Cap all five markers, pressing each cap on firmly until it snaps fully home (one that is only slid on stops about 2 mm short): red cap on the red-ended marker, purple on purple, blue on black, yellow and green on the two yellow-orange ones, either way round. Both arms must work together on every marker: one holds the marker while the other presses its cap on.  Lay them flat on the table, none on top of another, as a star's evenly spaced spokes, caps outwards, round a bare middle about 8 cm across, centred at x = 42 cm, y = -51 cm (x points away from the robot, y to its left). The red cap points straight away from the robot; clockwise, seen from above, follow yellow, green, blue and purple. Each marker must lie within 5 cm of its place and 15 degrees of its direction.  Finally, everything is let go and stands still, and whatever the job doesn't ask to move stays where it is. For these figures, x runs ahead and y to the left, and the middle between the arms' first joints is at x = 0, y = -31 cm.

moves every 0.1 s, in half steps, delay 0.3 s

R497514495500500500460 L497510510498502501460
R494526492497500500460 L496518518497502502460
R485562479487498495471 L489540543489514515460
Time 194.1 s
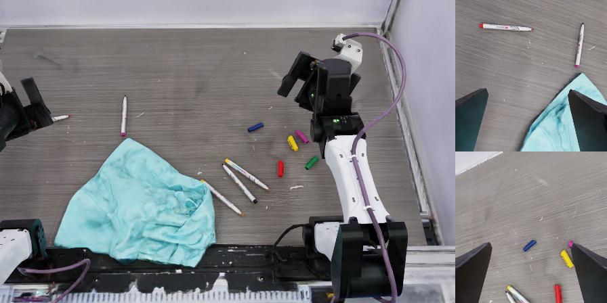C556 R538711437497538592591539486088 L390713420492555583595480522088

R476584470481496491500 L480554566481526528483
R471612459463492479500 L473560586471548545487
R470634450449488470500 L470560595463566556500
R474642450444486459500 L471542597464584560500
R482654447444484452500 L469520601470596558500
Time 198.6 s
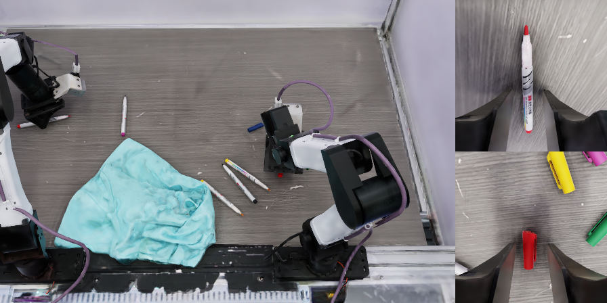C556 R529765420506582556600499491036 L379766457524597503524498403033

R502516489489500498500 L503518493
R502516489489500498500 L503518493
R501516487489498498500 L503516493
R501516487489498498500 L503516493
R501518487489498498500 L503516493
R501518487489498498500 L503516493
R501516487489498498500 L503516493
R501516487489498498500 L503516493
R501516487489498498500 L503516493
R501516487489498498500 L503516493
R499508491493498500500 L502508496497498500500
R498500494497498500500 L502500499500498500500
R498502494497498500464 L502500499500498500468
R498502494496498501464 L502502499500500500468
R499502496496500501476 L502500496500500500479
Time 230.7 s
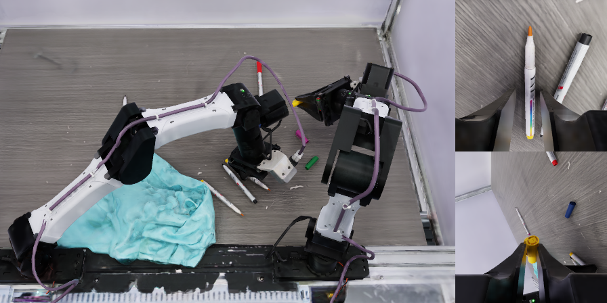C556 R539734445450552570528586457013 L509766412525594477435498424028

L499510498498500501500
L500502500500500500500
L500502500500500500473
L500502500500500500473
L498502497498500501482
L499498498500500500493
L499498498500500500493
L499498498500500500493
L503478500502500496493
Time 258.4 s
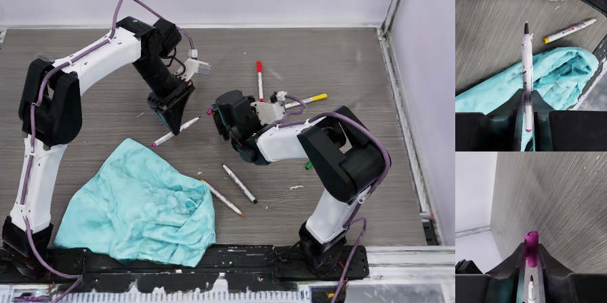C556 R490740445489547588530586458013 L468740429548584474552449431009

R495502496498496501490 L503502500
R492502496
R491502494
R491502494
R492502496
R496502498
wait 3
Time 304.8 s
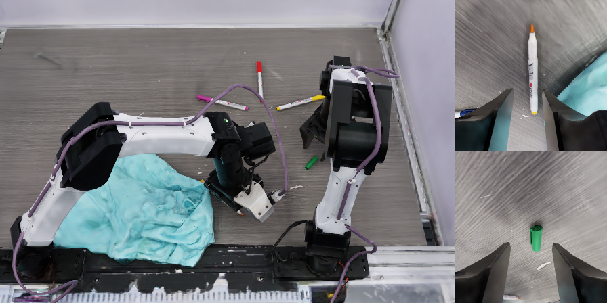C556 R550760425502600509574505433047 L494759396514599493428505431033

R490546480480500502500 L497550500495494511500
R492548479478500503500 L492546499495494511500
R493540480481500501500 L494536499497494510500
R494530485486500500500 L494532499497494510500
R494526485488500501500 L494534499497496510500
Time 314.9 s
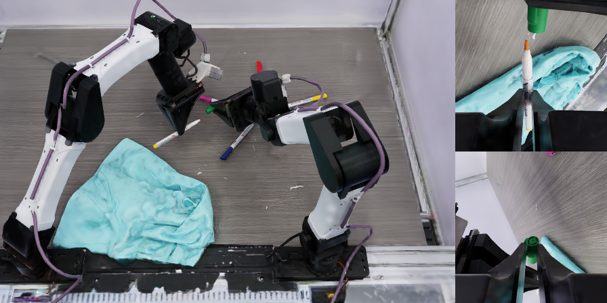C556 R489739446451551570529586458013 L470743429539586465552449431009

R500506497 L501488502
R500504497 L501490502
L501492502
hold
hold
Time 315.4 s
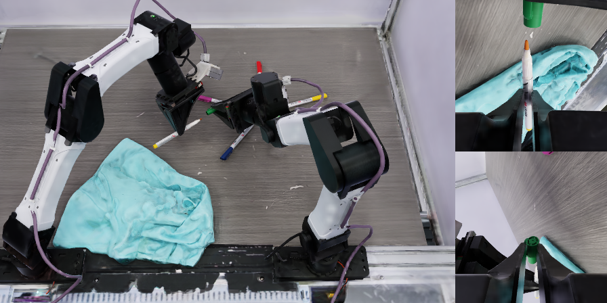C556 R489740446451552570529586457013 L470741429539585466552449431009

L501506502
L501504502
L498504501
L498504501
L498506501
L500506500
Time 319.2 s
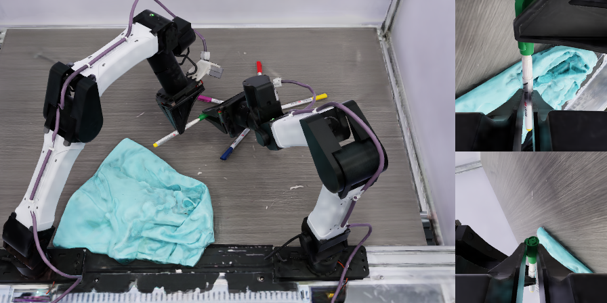C556 R484741442447552567532585459013 L470741429539586467551450431009

R432492428493476510490 L558492550528502470493
R419492403487460516490 L585484577540502457493
R414490389483448522490 L604474598552504446493
R417490390483448522490 L604474598551504447493
R419490393485450520490 L603474596551504447493
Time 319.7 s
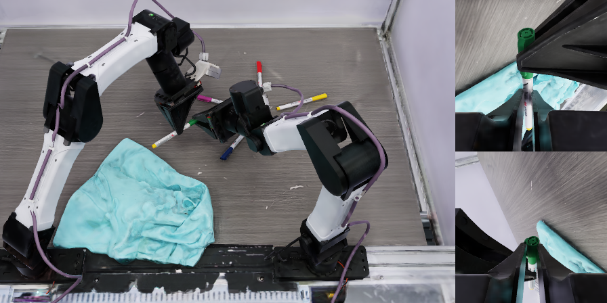C556 R478741438447553566533585459013 L469741429539586466552449432009

R419490393485450520490 L600474596551504447493
R419490393485450520490 L600474596551504447493
R458494441491476511490 L557486555531502471493
R497498490500500503490 L512496514508500494493
R519498509501504502490 L506498508505500497493
R540498525501508502490 L498498501503500500493
R535498522501506502490
R527498517501506502490
R518498512501508502490 L490498497
R514498510501508502490 L490498497
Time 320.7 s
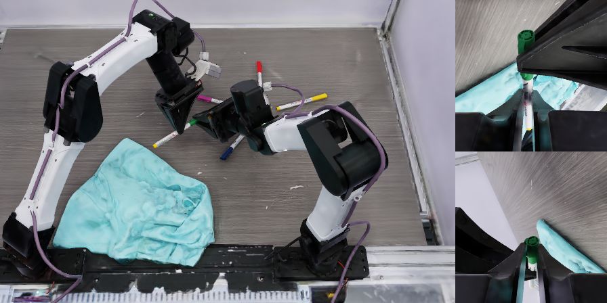C556 R480741439446553565533585459013 L471741430541585467551448431009

R513498511501508502490 L490498497
R513498511501508502490 L489498498
R513498511501508502490 L489498498
R513498511501508502490 L489498498
R513498511503508500490 L490498497
R513498511502508499490 L492498496
R510498510502508499490 L492496496
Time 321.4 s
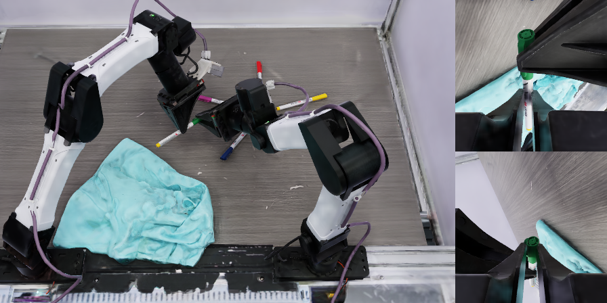C556 R480741439445553565533585459013 L471741430541585467551448431009

R510496510502508499490 L492496496
R510496510502508499490 L492496496
R510496510502506499490 L492496496
R510496510502506499490 L492496496
R509496509502506499490 L492496496
R509496509502506499490 L492496496
R509496509502506499490 L492496496
R509496509502506499490 L492496496
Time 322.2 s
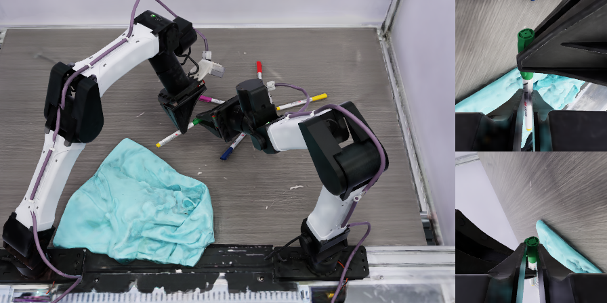C556 R481741439445553565532585458013 L472741430541585468550449430009

R509496509503506498490 L494496495
R507496510503506498490 L492496496
R509496509503506498490 L494496495
R500496503503506498526 L494496495
R490496497503506498526 L494496495
R496492491503506498524 L494496495
R477488465500490503500 L514496510503498490493
R473480441497478507500 L527498520508498484493
R473476428495474506500 L529500524508498484493
R476476419497468500500 L528498522508498484493
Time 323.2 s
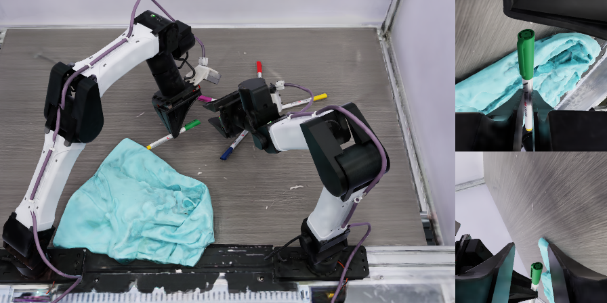C556 R487740443457552574529585457038 L467741426533587463554451432009

R479478415501464492500 L527498520507498485493
R474490418520440456500 L523498518508498487493
R470502423539420423500 L516498516506498491493
R462512433556402396500 L510498510504498495493
R454508442567392384500 L503498505
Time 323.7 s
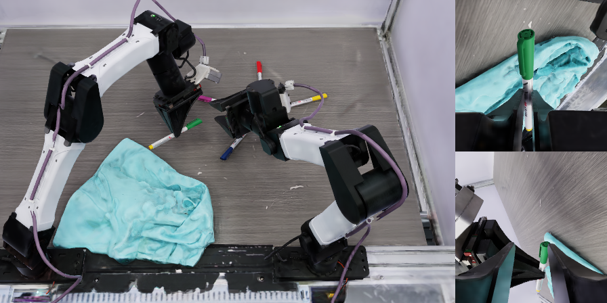C556 R491732437457549576532587463038 L469741428536586464552449431009

R446494455573386379500
R446488462578384378500
R448488468581384376500
R450490472581384376500
R451492476581384376500
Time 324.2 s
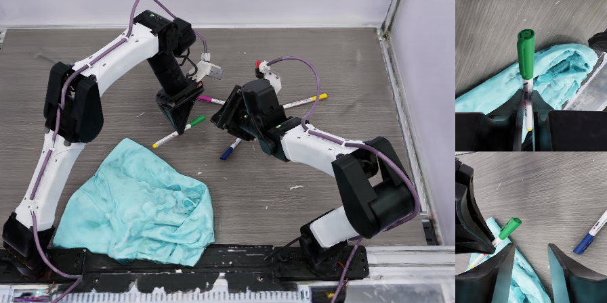C556 R491735432458553574586549513038 L470741429539586466551449430009

R448490483581386376500
R445490488582386378500
R440494489582386378500
R435494492582386380500
R433500492580388382500
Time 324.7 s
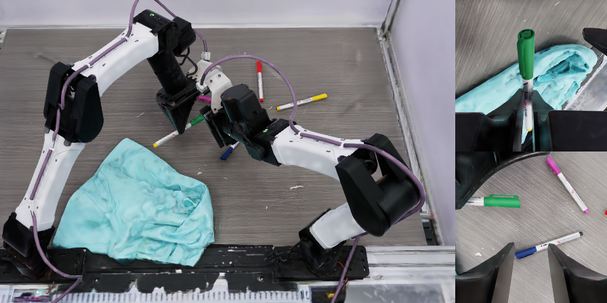C556 R491735431459553574570466563038 L470741429539586466551449430009

R428512492569398394500
R423516496560406405500
R420514498542426438500
R417512498526442464500
R420508488512454486500
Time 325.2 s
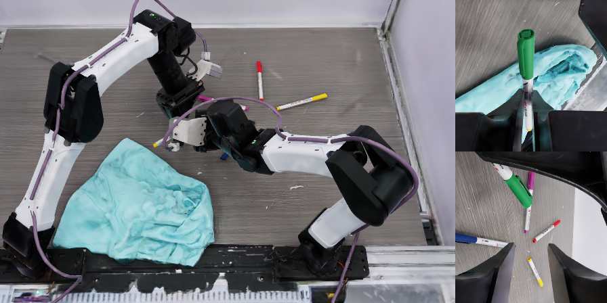C556 R489736434460552575495417555038 L470741429539586466551449430009

R426504479505460497500
R429500472501464502500
R430502471500466503500
R432504470497466502500
R432506470495468503500
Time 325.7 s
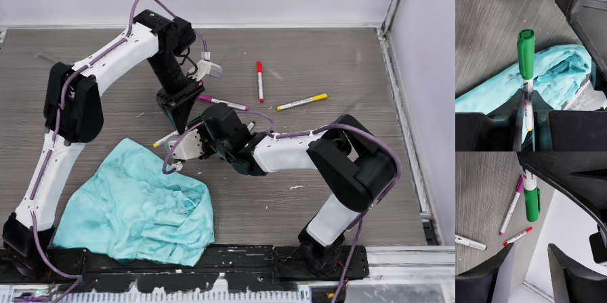C556 R487737437460551576473414544038 L470741429539586466551449430009

R438508471493470505500
R449506477493476505500
R464502487495482506500
R475496493497486507500
R483494497497492507500
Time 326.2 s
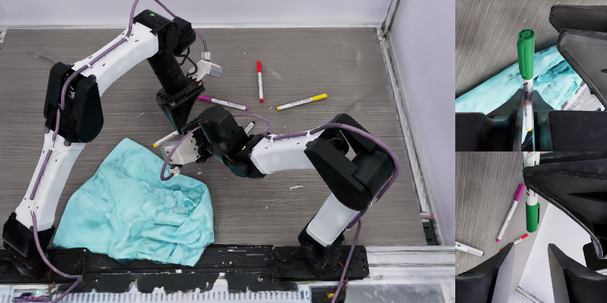C556 R482738434455552573469415541038 L470741429539586466551449430009

R487494499499494506500
R494494502
R497494502
R501494504
R502496503
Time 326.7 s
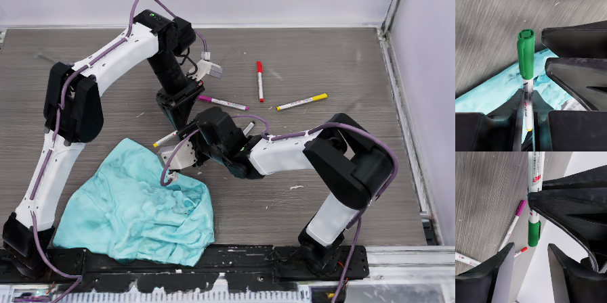C556 R479738432449552568468415541038 L470741429539586466551449430009

R504498502
R504500502
R504500502
R504500502
R504500502
R504500502
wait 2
R498504504
R495506506
R489512513
R484516519
R482514520
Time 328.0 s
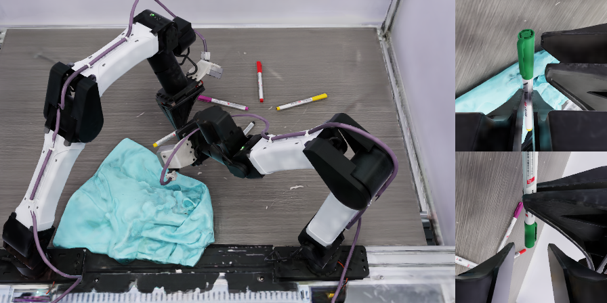C556 R478738433448551569469414541038 L470741429539586466551450430009

R483510517
R488502511
R492498506
R495496503501500502481
R497498502500500500481
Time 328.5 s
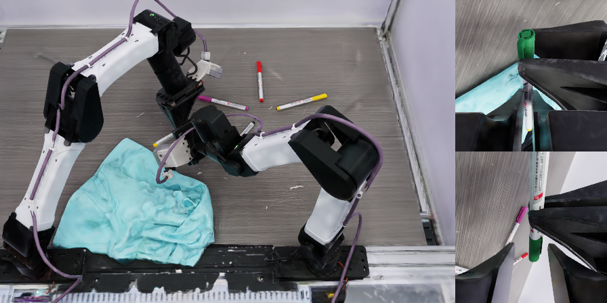C556 R476741436449552569468415541038 L470741429539586466551450430009

R498500501500500500486
hold
hold
hold
hold
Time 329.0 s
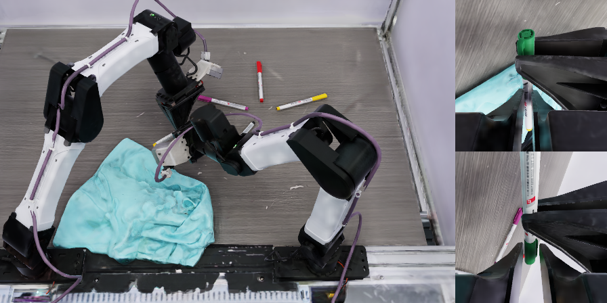C556 R475740436449551569469414541019 L470741429539586466551450430009

R500500500499500498481
R500500500500500500481
R500500500500500500488
R499500498499500498488
R500500500499500498488
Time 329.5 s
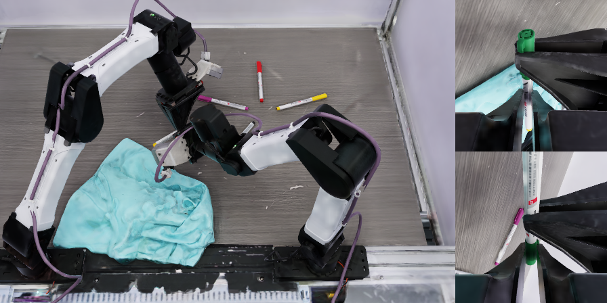C556 R475741436449551569469414541013 L470741429539586467551450430009

L502502499500500500525
L502500499500500500525
L502500499500500500522
L502500496
L504500495
L504500495
